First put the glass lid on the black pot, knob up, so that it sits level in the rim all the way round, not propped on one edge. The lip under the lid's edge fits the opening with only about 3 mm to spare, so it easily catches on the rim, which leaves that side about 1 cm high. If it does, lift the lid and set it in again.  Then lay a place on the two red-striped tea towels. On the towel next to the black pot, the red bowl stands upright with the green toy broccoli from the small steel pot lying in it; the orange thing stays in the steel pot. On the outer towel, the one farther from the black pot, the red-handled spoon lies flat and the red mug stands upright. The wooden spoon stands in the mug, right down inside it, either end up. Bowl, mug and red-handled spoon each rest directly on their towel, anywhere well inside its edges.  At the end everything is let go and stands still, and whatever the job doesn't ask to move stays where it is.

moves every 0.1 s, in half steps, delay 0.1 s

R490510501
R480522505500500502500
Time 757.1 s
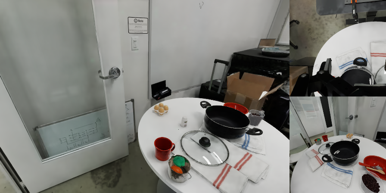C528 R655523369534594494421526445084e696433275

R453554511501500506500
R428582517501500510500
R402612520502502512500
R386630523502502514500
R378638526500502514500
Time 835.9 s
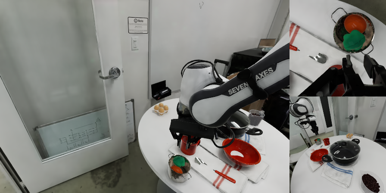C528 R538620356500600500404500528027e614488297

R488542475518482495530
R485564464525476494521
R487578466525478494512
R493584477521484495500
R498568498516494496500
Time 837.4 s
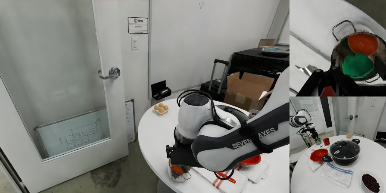C528 R536640351502599513401500513057e610502292

R497512508
R497510508
R497508507
R497504507
R497502505
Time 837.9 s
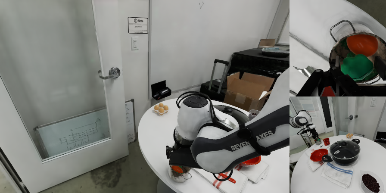C528 R536642352502599513401500514057e610504292

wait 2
R502496498
R501496496
R503498495
R503498495
R503498495
R504498497
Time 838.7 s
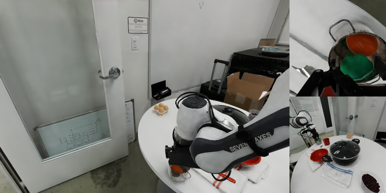C528 R535642352502599514401500514057e610505292

hold
hold
hold
R502498498500502500460
R502498498500502500460
R502498498500500500460
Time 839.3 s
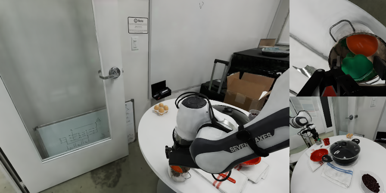C528 R536641352503599514401501515052e610505292

R502500498498500500460
R502500498498500500460
R502500498498500500460
R500498500
R500498500
hold
R500498500
R500498500
hold
R500498500
R500498500
R500484498
R500470498
R500430498
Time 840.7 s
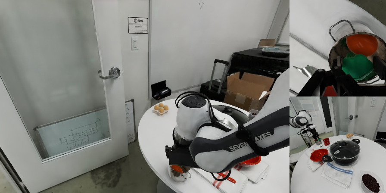C528 R535641352503599514401501515052e611503292

R504396497
R518376499
R532370497498498500490
R575402501492498499490
R612436506486498500490
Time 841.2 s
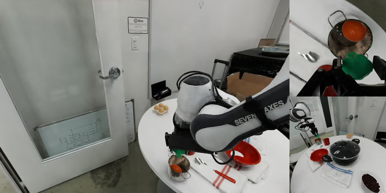C528 R535622354501599512401499516052e614490293

R652470516478498499490
R671490524474498504490
R678496529473498508490
R678494529473498510490e575410600
R674490527473500510490e581418601
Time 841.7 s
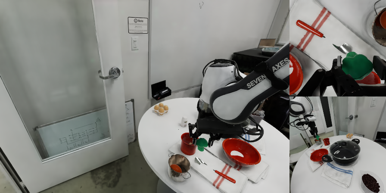C528 R566621360502600494401503515052e622475303

R670488526473500510490
R668488526473500510490
R667490524473500510490
R654504520475498508490
R642518520477500507490
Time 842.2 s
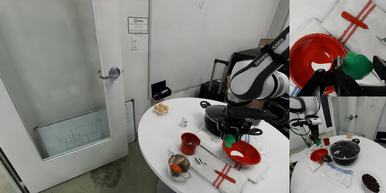C528 R599621367497597475401501515052e635467321

R605556513482500505490
R574590507488500504490
R537610503494498501490
R512622502
R498610512
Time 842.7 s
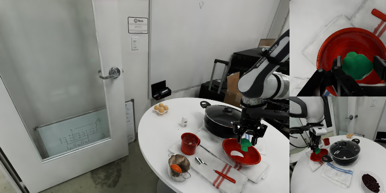C528 R615631367494593464401500515052e640470332

R493594519506500497490
R493570523508502499490
R496550527508502499490
R498534527508502499490
R500526526508502499490
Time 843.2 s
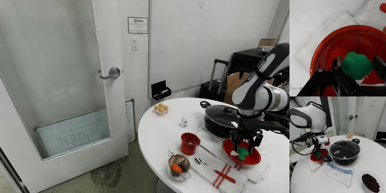C528 R614641366495593463401500515052e637479335

R501522522508500499490e502518514
R501522520508500499490
R503522520508500499490
R507520517
R506516511
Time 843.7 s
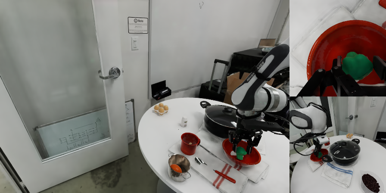C528 R614643368494594466401499516052e637480336

R503510506
R500504502
hold
hold
hold
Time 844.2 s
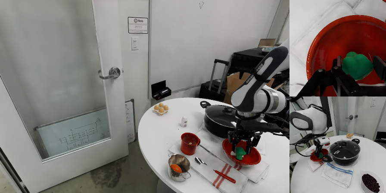C528 R614644369495594467401499514052e637481337

R500500502500502498517
R500500502500502498517
R500498500500502498517
R502496500500502498510
R502494500
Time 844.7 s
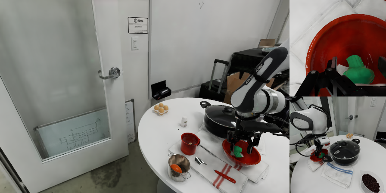C528 R614644369495594467401500514069e637482337

R500492500
R500480500
R502470502
R503434508
R504400514
